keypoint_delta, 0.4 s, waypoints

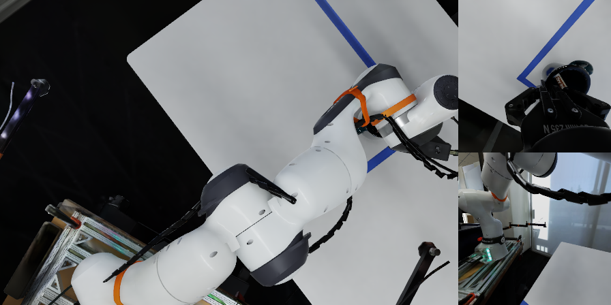R 438 1439 219, 1 100 -2, -98 2 21, 12. Camera 1533, 1 100 10, 100 -1 0

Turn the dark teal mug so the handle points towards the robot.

R505508510485501510508500496
